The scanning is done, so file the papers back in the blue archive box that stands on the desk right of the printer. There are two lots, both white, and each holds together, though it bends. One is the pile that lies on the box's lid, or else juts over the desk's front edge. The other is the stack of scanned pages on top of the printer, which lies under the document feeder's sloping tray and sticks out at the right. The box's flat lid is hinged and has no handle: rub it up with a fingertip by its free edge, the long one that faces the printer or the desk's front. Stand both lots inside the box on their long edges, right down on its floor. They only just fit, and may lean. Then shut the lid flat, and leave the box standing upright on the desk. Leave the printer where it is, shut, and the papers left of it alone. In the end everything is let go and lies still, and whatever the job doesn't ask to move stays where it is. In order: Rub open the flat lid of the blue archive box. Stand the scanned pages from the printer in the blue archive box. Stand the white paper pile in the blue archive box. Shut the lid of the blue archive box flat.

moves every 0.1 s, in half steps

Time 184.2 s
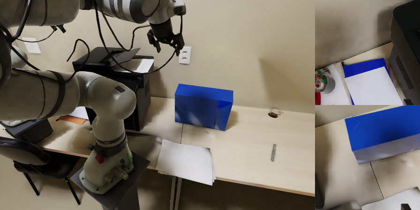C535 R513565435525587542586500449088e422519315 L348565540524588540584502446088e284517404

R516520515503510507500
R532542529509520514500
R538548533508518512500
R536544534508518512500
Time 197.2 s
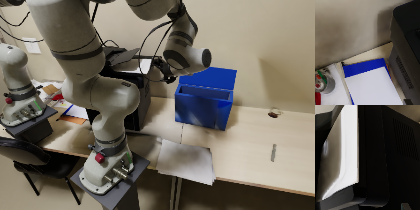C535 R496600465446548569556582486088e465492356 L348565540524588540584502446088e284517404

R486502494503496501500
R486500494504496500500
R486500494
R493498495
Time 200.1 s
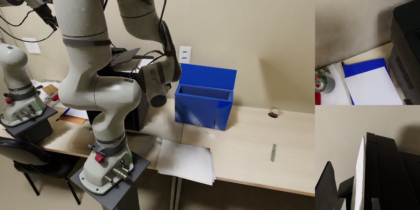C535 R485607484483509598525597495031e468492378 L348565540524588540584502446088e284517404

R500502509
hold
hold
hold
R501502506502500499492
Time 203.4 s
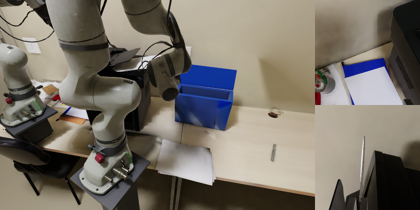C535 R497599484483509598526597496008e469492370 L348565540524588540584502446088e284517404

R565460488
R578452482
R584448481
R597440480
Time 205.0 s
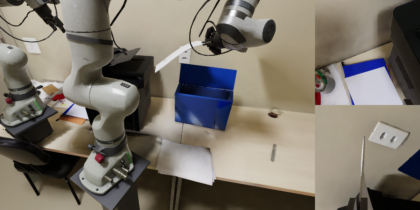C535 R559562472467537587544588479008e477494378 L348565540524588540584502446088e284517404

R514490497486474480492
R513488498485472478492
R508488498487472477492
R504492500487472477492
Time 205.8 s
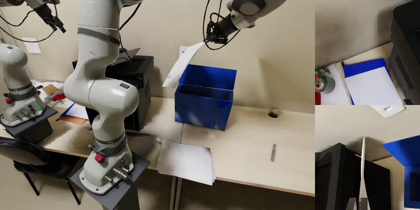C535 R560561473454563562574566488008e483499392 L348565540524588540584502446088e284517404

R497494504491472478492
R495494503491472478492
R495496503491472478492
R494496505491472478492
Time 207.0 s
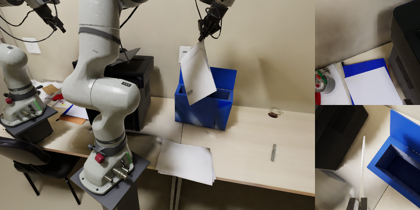C535 R555561477468593518590524537008e480502400 L348565540524588540584502446088e284517404

R491502509493472477492
R490506507492472479492
R491508509492472479492
R493510508493470477492
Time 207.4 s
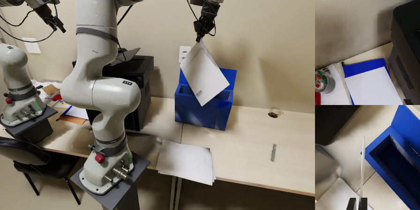C535 R553562479478597507584515553008e476501401 L348565540524588540584502446088e284517404

R491512509493470477492
R486514509494472478492
R490520512494472478492
R491524513493472477492
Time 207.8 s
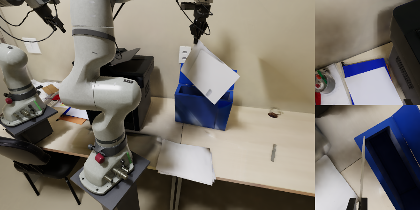C535 R551566482494600499572506569008e472499399 L348565540524588540584502446088e284517404

R485532516493472477492
R486536518493470477492
R485546520494470478492
R485550523494472478492
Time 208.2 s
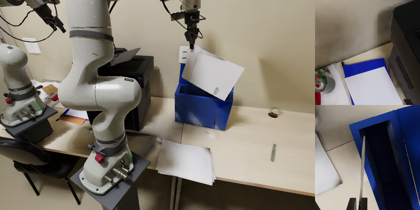C535 R548574486511599493556500583008e468497397 L348565540524588540584502446088e284517404

R485550523495474480492
R487540520496478482492
R491530513497482486492
R496512506500490491492
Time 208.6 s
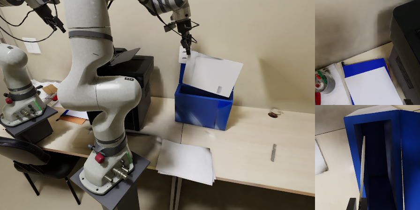C535 R546583491525596491541498591008e465497397 L348565540524588540584502446088e284517404

R495512504499492494492
R498510505499492494492
R494516510499490494492
R495514509499492494492
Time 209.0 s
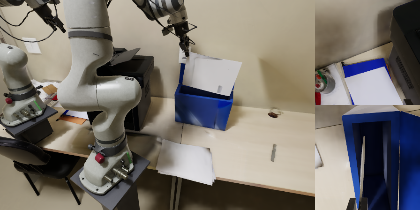C535 R544586492530595492535497594008e465497397 L348565540524588540584502446088e284517404

R498510505499494494492
R499510507499494494492
R497510508500494496492
R498510505500494496492
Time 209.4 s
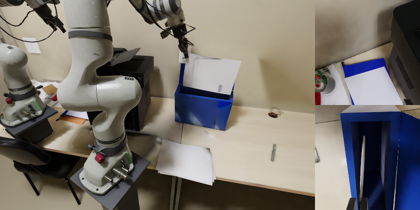C535 R544589494534594492530497595008e464497398 L348565540524588540584502446088e284517404

R499504503
hold
R503496501
R502496499
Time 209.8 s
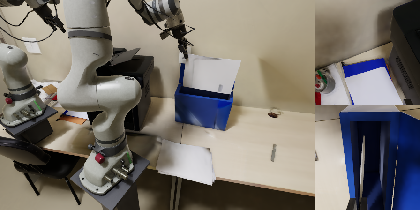C535 R544589494535593492530497595008e464497398 L348565540524588540584502446088e284517404

hold
hold
hold
hold
R495524503
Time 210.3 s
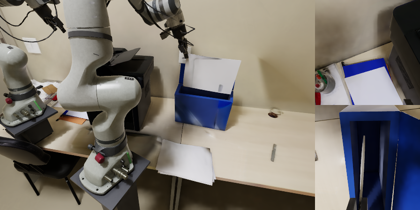C535 R543590494535593492529497596008e464497398 L348565540524588540584502446088e284517404

R489548505
R490572507
R496574506
R500558504
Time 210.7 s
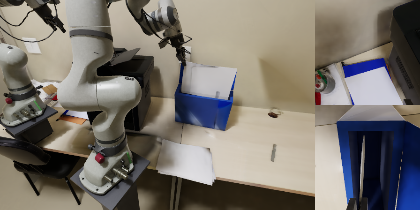C535 R542603494535593492529497596008e464499402 L348565540524588540584502446088e284517404

R501558502
R501564502503502501492
R500574500
R501574502
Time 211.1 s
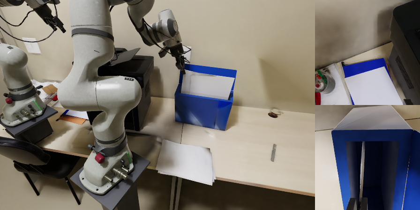C535 R542616494535593493529496596008e464502407 L348565540524588540584502446088e284517404

R501570502
R501568502503500501492
R501570502
R500570500504502503492
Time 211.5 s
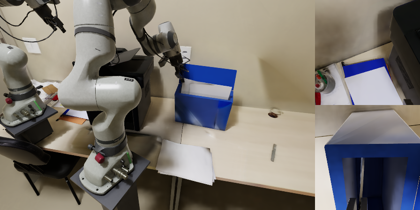C535 R541630494534594494529495596008e465506413 L348565540524588540584502446088e284517404

R503560501
R504560503502500504492
R503554501
R503544501502500504492
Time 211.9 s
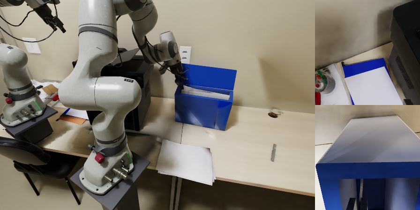C535 R541641493533594495529495595008e466510419 L348565540524588540584502446088e284517404

R504536503
R501530502
R503532501501500502491
R504530503
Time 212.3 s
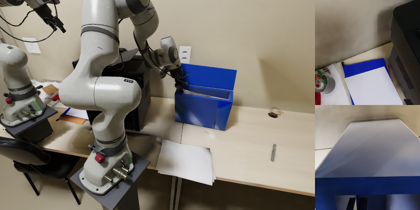C535 R542649493531595496529495595008e468513422 L348565540524588540584502446088e284517404

R504514503
R502510504
R502512504
R503518501501502502491
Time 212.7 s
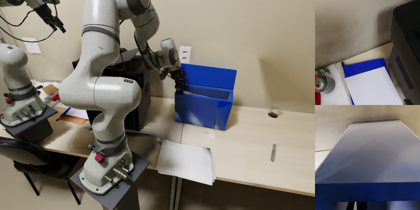C535 R542651493531595496529495595008e468514423 L348565540524588540584502446088e284517404

R504518503
R504516503
R504512503
R503508501
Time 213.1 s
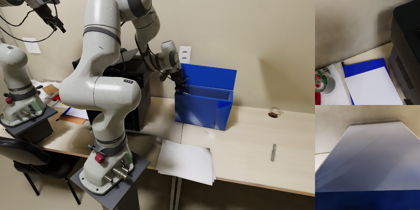C535 R542654493531595496530495595008e469516424 L348565540524588540584502446088e284517404

R503502501
hold
hold
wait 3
R501502502500500500514
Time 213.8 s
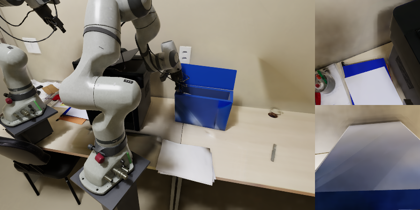C535 R542654493530595496530494595008e469516424 L348565540524588540584502446088e284517404

R501500502500500500510
R500488500500500500510
R499476498
R501440493501502502500
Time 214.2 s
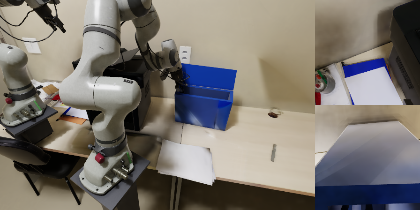C535 R542650494530595496530494595018e469514422 L348565540524588540584502446088e284517404

R500414487503506501500
R500426462505520502500
R496458442508532503500
R498488436508534503500
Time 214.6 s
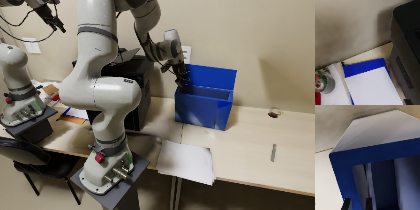C535 R543638486528596495546491588018e468506413 L348565540524588540584502446088e284517404

R499486443511534504500
R497482444511536504500
R497484439511536504500
R498486441511534504500
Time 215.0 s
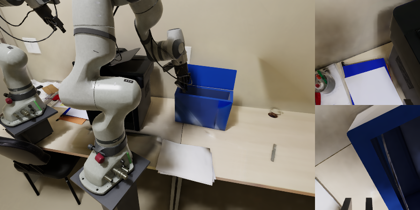C535 R543635474524597496568487572018e469501404 L348565540524588540584502446088e284517404

R497484444512534506500
R499484443512534506500
R498484441511534504500
R498486441511534504500
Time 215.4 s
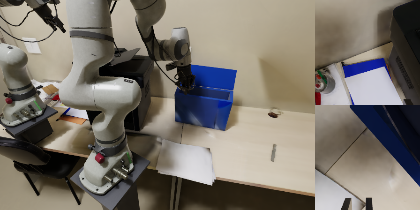C535 R543632464519598498583485553018e469497395 L348565540524588540584502446088e284517404

R496486442511534504500
R498486441509536505500
R498486441509536505500
R496486442509534505500
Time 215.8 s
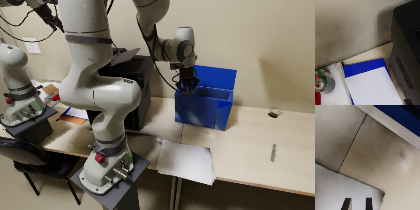C535 R544629450515599500596485525018e470493382 L348565540524588540584502446088e284517404

R496488442509534505500
R496490442507534505500
R495492444507534505500
R494494445507536505500
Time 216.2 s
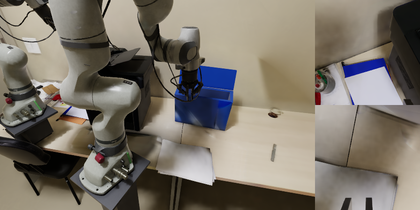C535 R544627440512599502599488502018e470492372 L348565540524588540584502446088e284517404

R492494442507536505500
R494496443507534505500
R493496444507534505500
R491500444505536506500
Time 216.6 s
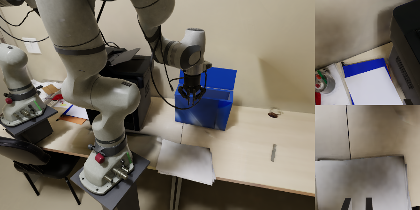C535 R543626427508600505596494471018e468492360 L348565540524588540584502446088e284517404

R491500444506536508500
R492500446506534508500
R492500446506534508500
R488502448504534509500
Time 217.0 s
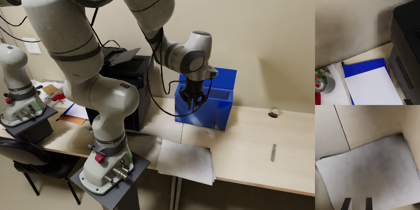C535 R542626415503600507585501447018e464492352 L348565540524588540584502446088e284517404

R488504448504536509500
R489506450504536509500
R487506451504534509500
R487508451505534511500
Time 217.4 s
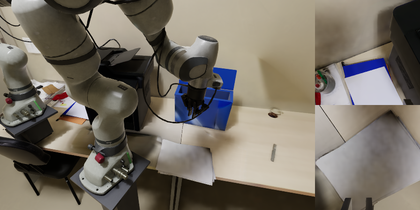C535 R540627405499600510567508427018e460493346 L348565540524588540584502446088e284517404

R486508449505534511500
R488510448505534511500
R487508451505534511500
R488510452505536511500
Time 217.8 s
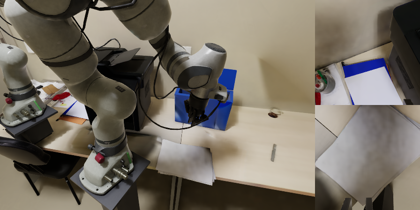C535 R538629394494599514545515412018e457494343 L348565540524588540584502446088e284517404

R487510451504536509500
R487510451503534510500
R486508453505534511500
R488508452505534511500
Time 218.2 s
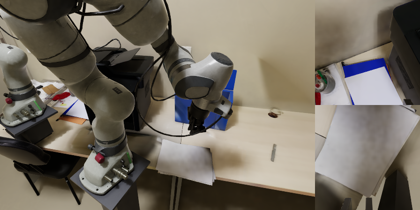C535 R536631383491598519519520404018e453495341 L348565540524588540584502446088e284517404

R489510450505534511500
R487510455503532510500
R490508465503526507500
R491506473503520505500
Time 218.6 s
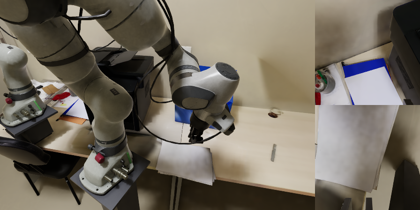C535 R535633374489597524496523403018e451495340 L348565540524588540584502446088e284517404

R494504487502512504500
R495504489500510504500
R497504488500510504500
R496504482502510504500
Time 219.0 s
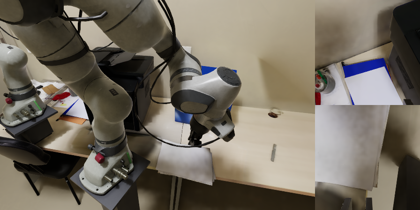C535 R534633371489596525488524404018e451495340 L348565540524588540584502446088e284517404

R497504486502510504500
R495504489502510504500
R497504488502510504500
R496504487502508504500
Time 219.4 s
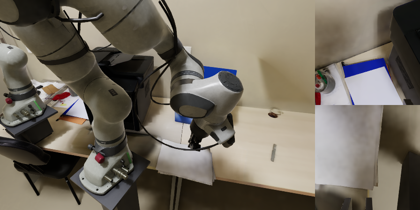C535 R534634368489596527480525405018e450495340 L348565540524588540584502446088e284517404

R497502493
hold
hold
hold
hold
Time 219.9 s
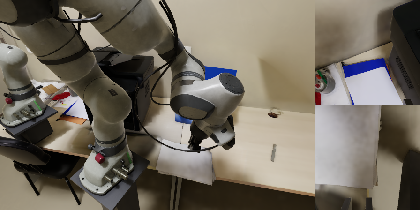C535 R534634367488595528479525405018e450495340 L348565540524588540584502446088e284517404

R498532501510500497523
R496562502522502494523
R499570498522502491520
R501564502521502492510
